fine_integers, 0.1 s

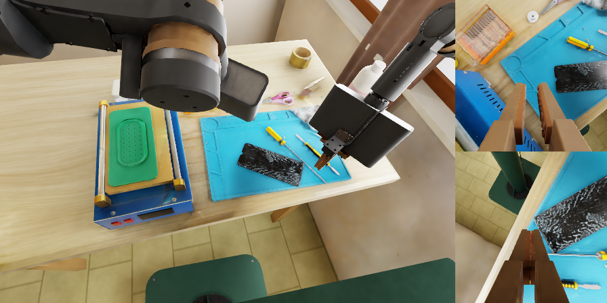R 358 -274 90, -28 34 -90, 86 50 -8, 0. L 475 -76 163, 38 -21 -90, -58 -81 -6, 9. Base. Head -11 60. Camera 190 -11 489, 48 -15 -86, -17 -98 8
35804,-27448,9013,-13719,-23242,-2143,0,47506,-7648,16312,28367,-9316,6640,883,0,0,0,-1934,10478

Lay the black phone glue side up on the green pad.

35462,-27646,8430,-10270,-24019,-1868,0,47361,-9892,13124,28538,-8092,7302,12,0,-5,6,-1929,10476
